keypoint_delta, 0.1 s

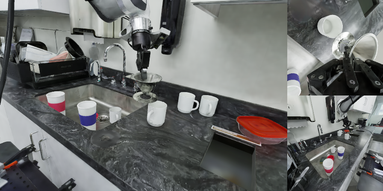R 12 147 586, 14 89 -44, 22 -46 -86, 5. Camera 498, 3 36 93, 100 -8 0

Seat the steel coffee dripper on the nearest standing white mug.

R516509531534491497541494512
